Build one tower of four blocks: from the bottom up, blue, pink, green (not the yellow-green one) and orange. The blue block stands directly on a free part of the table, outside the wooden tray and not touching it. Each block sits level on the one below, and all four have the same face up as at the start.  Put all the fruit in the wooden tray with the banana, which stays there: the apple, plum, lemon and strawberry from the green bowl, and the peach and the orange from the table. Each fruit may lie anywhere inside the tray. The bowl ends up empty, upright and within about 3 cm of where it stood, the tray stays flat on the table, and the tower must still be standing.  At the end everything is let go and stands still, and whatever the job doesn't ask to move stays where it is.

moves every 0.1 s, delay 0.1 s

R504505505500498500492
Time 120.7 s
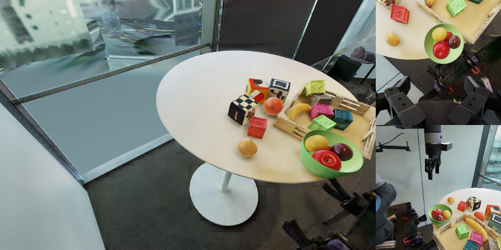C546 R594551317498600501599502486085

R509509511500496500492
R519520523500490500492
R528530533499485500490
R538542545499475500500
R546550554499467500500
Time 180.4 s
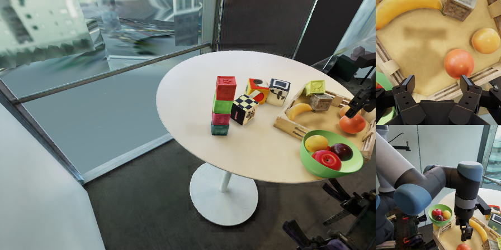C546 R629597355502600503594497533071

R410487443506501496500
R417492447505501496500
R426496452504501497500
R442497462503500498500
R456498471
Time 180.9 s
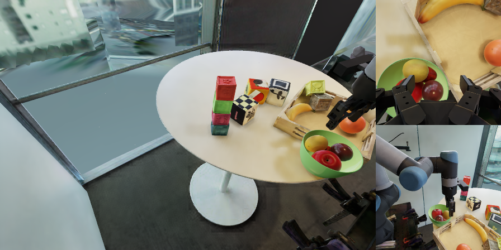C546 R604595339506599508594492532071

R471499481
R483499489
R491499494
R496499497
R498498499
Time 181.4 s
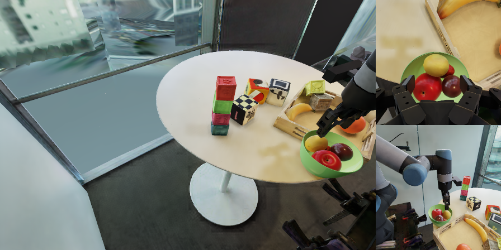C546 R597595335506599509594491532071

R499498499
hold
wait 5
R500509503497500499500
R499518505495500498500
R500528505494500497500
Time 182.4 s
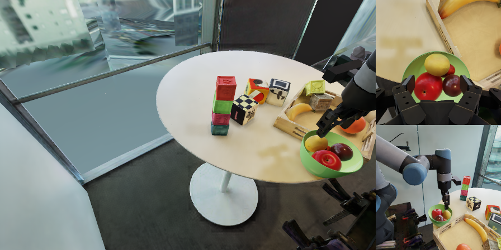C546 R597595335507599508594491532071

R501536505494500497500
R502537505496500498500
R502536504497500499500
R503534502
R503532502
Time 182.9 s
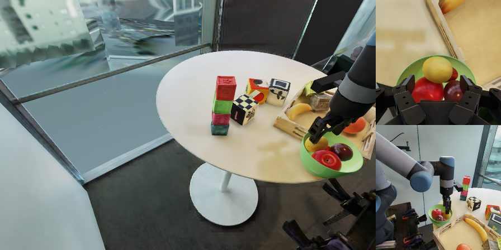C546 R597605336509600504594490533071

R503528501
R503525501
R502518500500500500460
R501513500500500500460
R501508500500500500460
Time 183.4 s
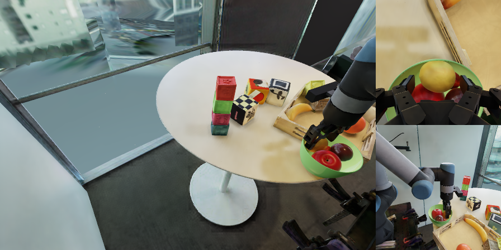C546 R598612336509600503594490533071

R501505500
R501504500499500500460
R501503500499500500460
R501503499499500500460
R501503499499500500460
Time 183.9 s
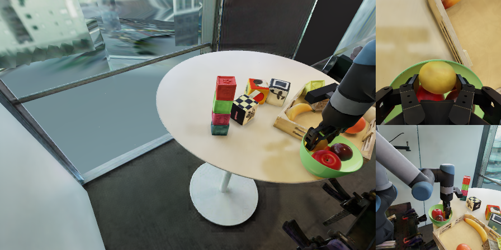C546 R598612337509600504594490533056

R500503499
R500503499
R500495499
R499487499
R497471498
R495456499
R496448501500502500490
R497444504500504501490
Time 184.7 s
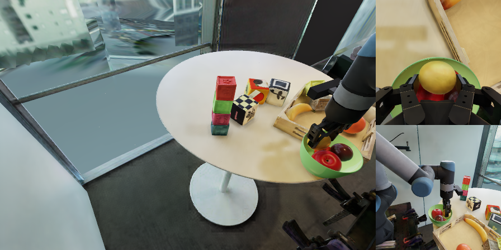C546 R598607336509600503594490533056

R505451519500508502490
R512459532500513503490
R522474550500520504490
R530487563500525505490
R532505566499528506490
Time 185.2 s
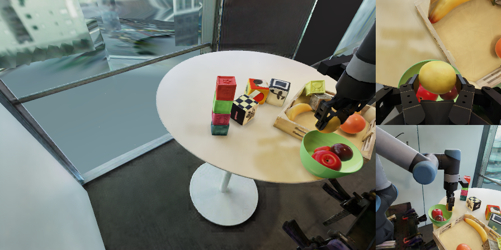C546 R600594342508600502597492523056

R532519564499529506490
R527537554500528506490
R522550544500527506490
R515555532500523505490
R510557521500519504490
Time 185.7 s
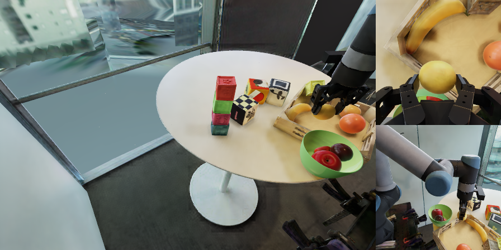C546 R609601361502600500600498492056

R506553512500513503490
R503547506500508502490
R502538503500504501490
R501530501
R500521500500501500514
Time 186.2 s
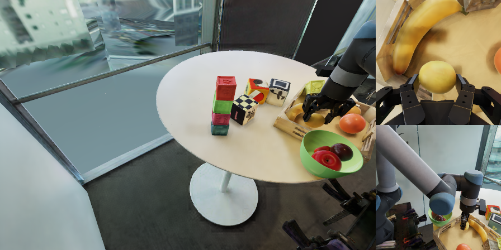C546 R610615364499600500598501482056

R500514500500501500513
R500509500500500500513
R500506500500500500513
R500504500499500500513
R500503499
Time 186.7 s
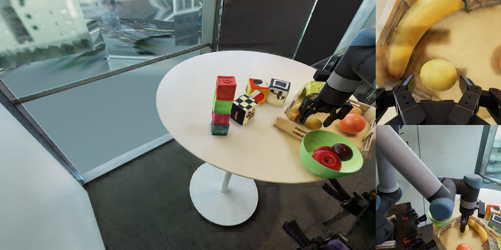C546 R610618364499600500598501481069

R500503499
hold
hold
hold
hold
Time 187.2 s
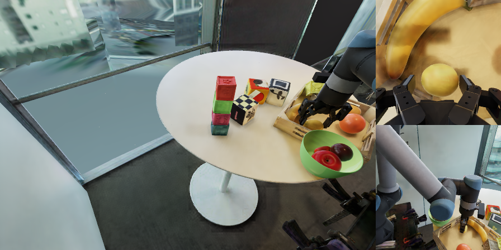C546 R610619363499600499598500481069

hold
hold
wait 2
R500490501
R500481501
R500467499501491500500
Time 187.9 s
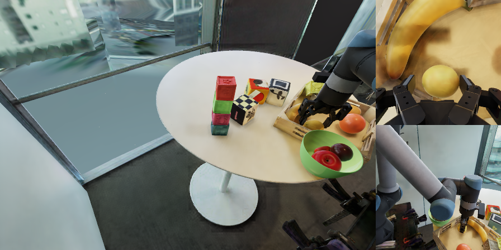C546 R610618364499600499598500481069

R500456497501482500500
R500452491501469500500
R500452485501459500500
R500457479500451500500
R500462474500446500500
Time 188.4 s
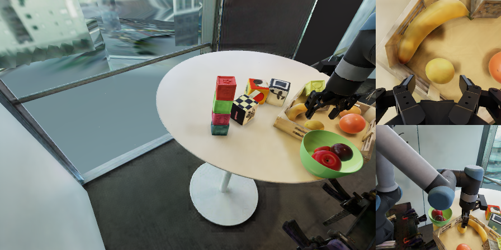C546 R610605361499600499600501508069

R500468469500443500500
R500473466500441500500
R500479463500440500500
R500483461500439500500
R500487459500439500500
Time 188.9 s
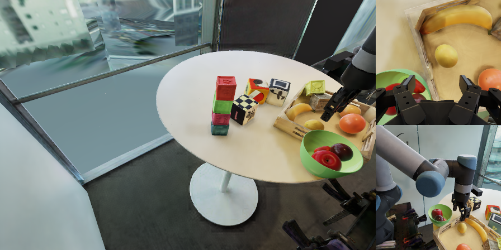C546 R610597353500600499581501558069

R500489458500439500500
R500492456500440500500
R500493454500441500500
R500495455500447500500
R500497456500453500500
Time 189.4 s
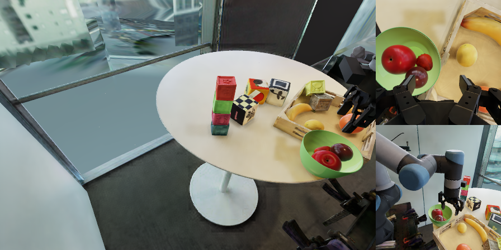C546 R610593340500600499525501597069

R500498462500464500500
R500500468500472500500
R501500478500482500500
R501501485500489500500
R501501491499494500500
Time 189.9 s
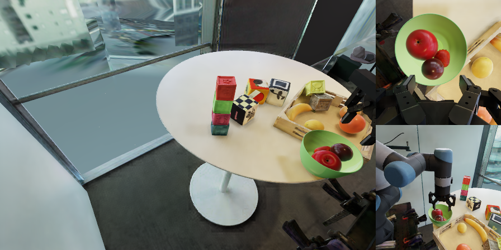C546 R610593330500600500493500600069

R501501495
R500501497
R500501498
hold
hold
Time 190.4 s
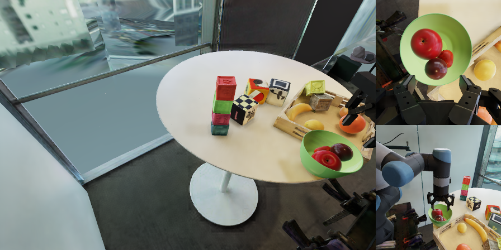C546 R610593329500600499491501600069

hold
R499510497503500498492
R498519495506500496492
R498530496508500495492
R499538497508500494490
R500539499506500495500
R500537501504500497500
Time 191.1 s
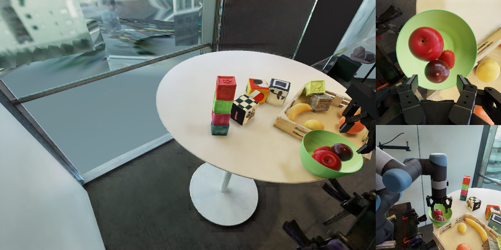C546 R610600328505600505491496599061

R501534502
R501532502
R501528502
R501525502
R501518501500500500460
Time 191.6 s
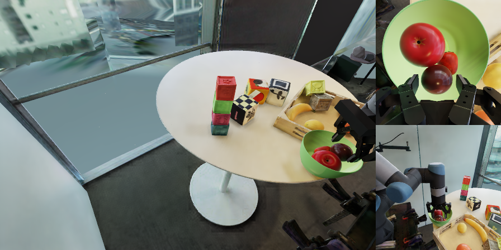C546 R610610329506600507490494599059

R500512501500500500460
R500507501500500500460
R500504501
R500503501500500500460
R500502500500500500460
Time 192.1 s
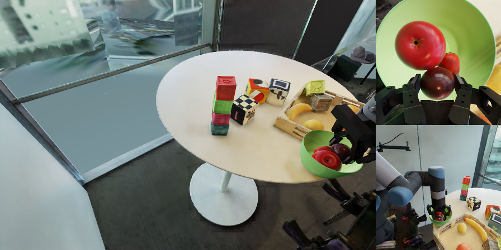C546 R610612329506600507490494599051

R500502500500500500460
hold
hold
hold
hold
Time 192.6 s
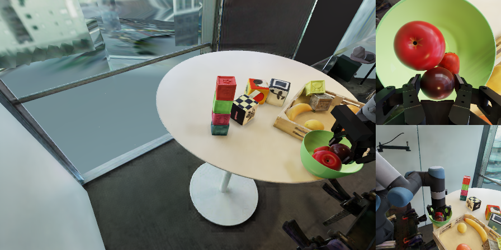C546 R610613329506600507490493599051

R499492499
R499484498
R498466497
R497451497
R499445506500498500490
R502443514499496501490
R509453533499493501490
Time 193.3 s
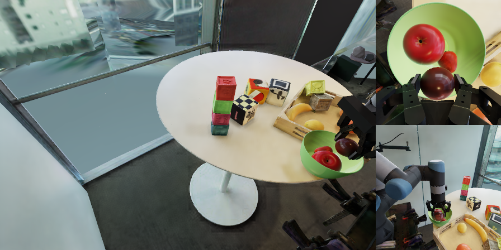C546 R610602329506600506490495599051

R516464549498491502490
R524480570498487502490
R531494585497484503490
R535509594496481503490
R537520598496480503490
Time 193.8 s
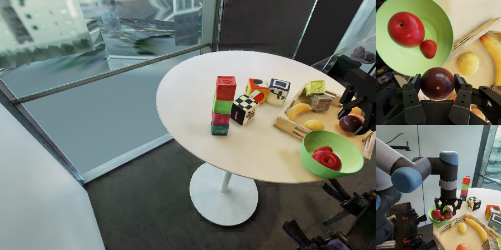C546 R616595346504600504478497597051

R534532590496481503490
R531541581496483502490
R523548562497487502490
R516552545498490502490
R510549529499493501490
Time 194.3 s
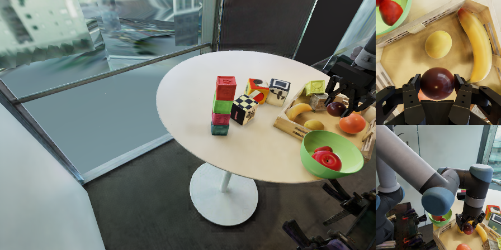C546 R625607370501600499461501592051

R505545517500496501490
R503536510
R501528506
R500519503500500500515
R500511502500500500515
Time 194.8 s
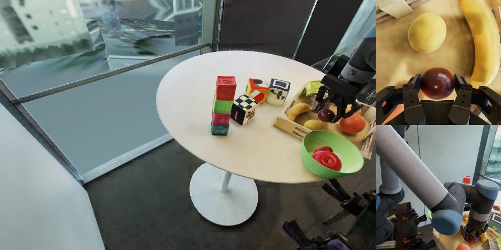C546 R627618374500600499458501591051

R500506501500500500515
R500503501500500500515
R500501501500500500515
hold
hold
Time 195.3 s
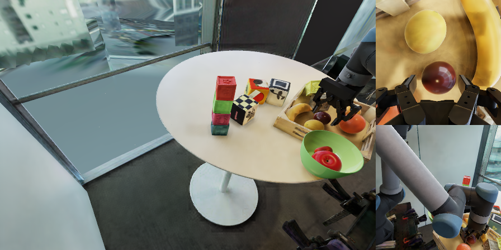C546 R627620374500600499458501591066

hold
hold
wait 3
R500490500
R499481500
R498466497500498501519
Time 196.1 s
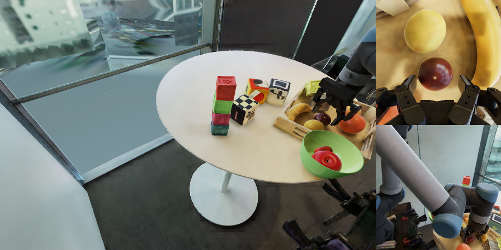C546 R627619374500600499458501591066

R496453495500495501519
R491448485500491502519
R486447475500488502519
R476452459499482503508
R469458445498477504500
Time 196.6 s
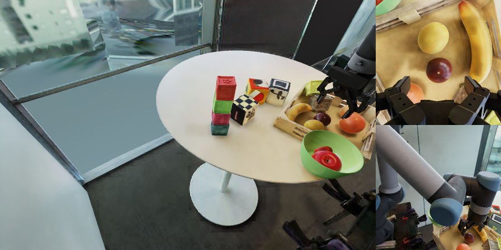C546 R625606370499600498451501587085

R460467429497471505500
R454475417495467506500
R450485409495466506500
R448492405494465506500
R452497412495470505500
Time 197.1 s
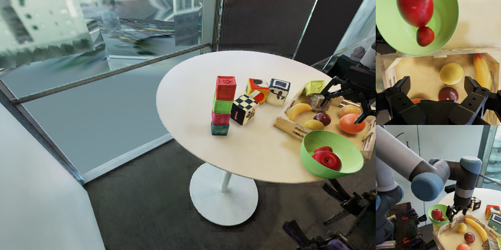C546 R612597348495600493426501568085

R457500420496475504500
R466502437497482503500
R474502451498487502500
R483502467498492501500
R490501479499495501500
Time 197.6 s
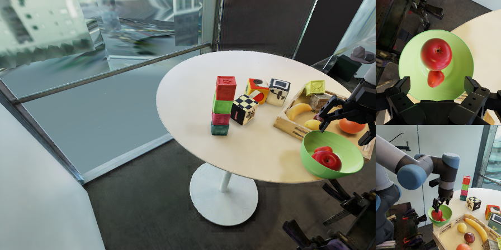C546 R601597328494599488413501550085

R494501488
R497501493
R498501495
R499501497
R499500497
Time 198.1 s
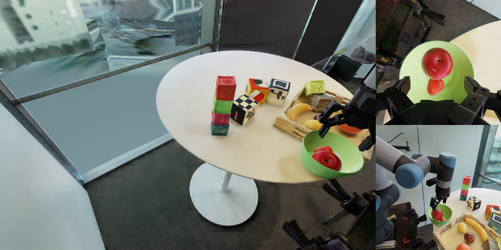C546 R600598326494599487412501548085

hold
hold
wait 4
R499505498503497498500
R498510495505494497500
R498519495506493497500
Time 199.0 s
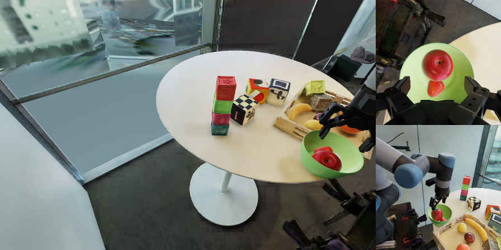C546 R599598325494599488412500547085

R498526495506494497500
R499529496504496498500
R499530497503497498500
R499530497
R500529498
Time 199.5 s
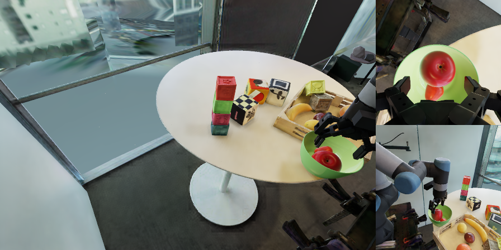C546 R599605324497600493410500543085

R500529498
R500529498
R500526498
R500523498
R500517499500500500460
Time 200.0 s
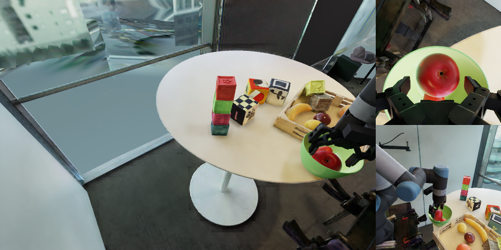C546 R599614323498600494409501542085

R500511499500500500460
R500507500500500500460
R500504500
R500503500499500500460
R500500498499500500460
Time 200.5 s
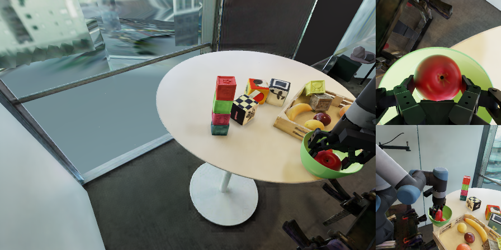C546 R598616323498600494409500542067

R500500498499500500460
R500500499499500500460
R501491500
R501483501
R502463503500501500490
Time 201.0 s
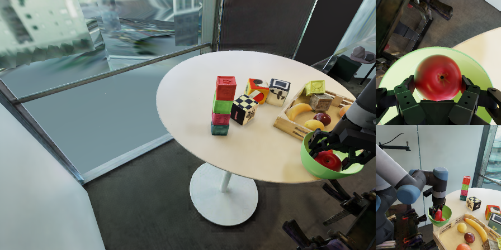C546 R599615322498600493409501542067

R503446505500502500490
R509435511501505500490
R514430516501507500490
R527436526501510500490
R538443535501512500490
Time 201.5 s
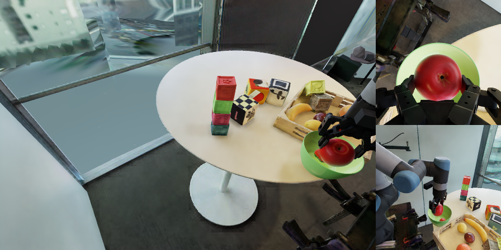C546 R601599325497600493411501545067

R551459546500515500490
R562473554500517500490
R565492556500517500490
R565506555500517500490
R557525548500515500490
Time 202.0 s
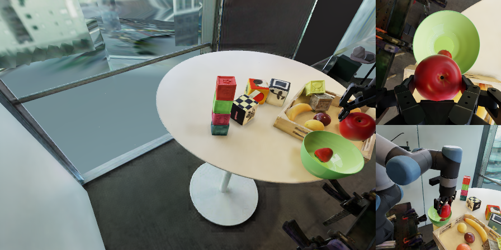C546 R617590339496600493419501559067

R550539541500514500490
R537551530501512500490
R526558521501510500490
R515556512500507500490
R508552505500505500490
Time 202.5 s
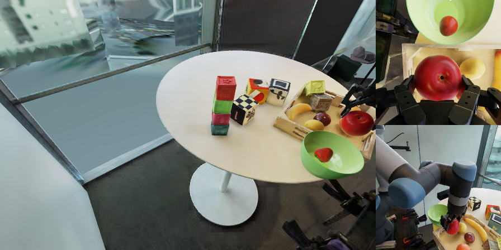C546 R628603349495600495427500569067

R503541502500503500490
R501533500
R500522500500501500518
R500514500500501500518
R500509500500501500518
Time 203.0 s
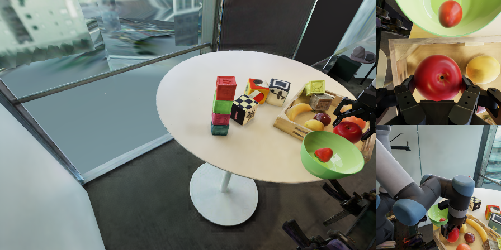C546 R629613349495600495429500570067

R501505500500500500518
R501503500500500500517
R501502500
hold
hold
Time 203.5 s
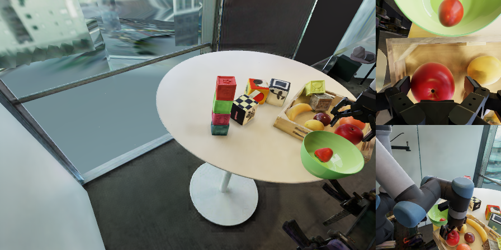C546 R629614349495600495429500570085

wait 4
R500490500
R500480501
R498467499502501499469
R495455497504503498469
R482454486510505496469
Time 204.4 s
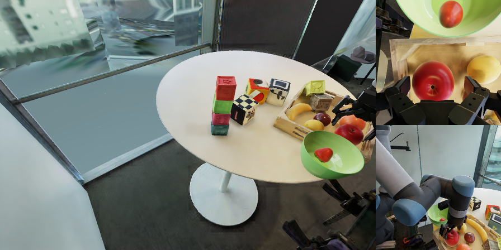C546 R629611349495600495429500571085

R469457476515507494490
R452468461521509491480
R438478449526511489500
R436489446526511489500
R437496446524510490500
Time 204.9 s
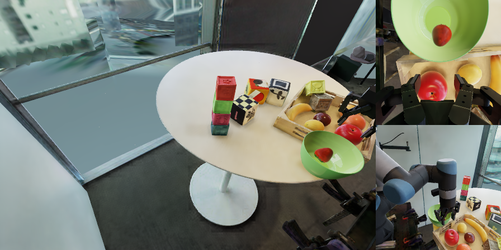C546 R617600339504599513435493576054

R449499455519507492500
R460501464514505495500
R474500476509503497500
R484500486505502498500
R492499493
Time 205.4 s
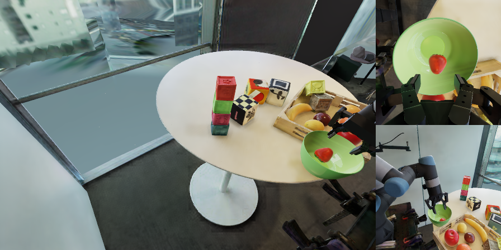C546 R604600328512595527439485578054

R496499497
R498499499
hold
hold
hold
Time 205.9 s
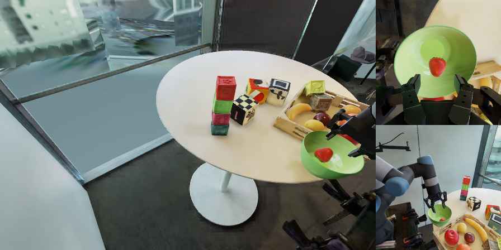C546 R603600327513595529440484578054

hold
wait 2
R501505502498496500500
R502510505496492499500
R502519509491484497500
R503525512487477496500
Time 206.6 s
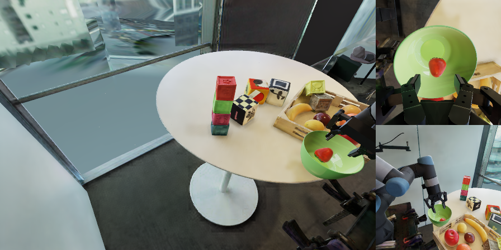C546 R603601327513595528436486576054

R504531513486475495500
R504535513486474494500
R504536511489481495500
R504535510493487497500
R504533509496493498500
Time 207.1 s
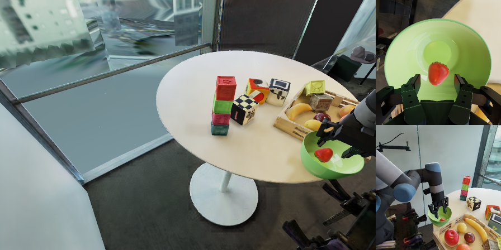C546 R604611330513598518420500560054

R504531508498496499500
R503527506
R503523505
R502517503500500500460
R502511502500500501460
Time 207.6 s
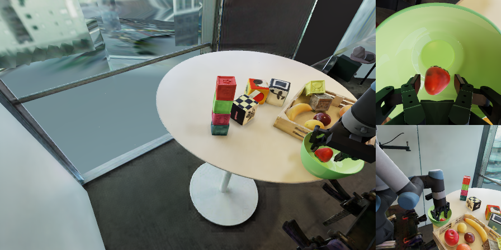C546 R605619333513598517418501557054

R501507501500500501460
R501504500
R500502500500500500460
R500502499499500500461
R500502499499500500461
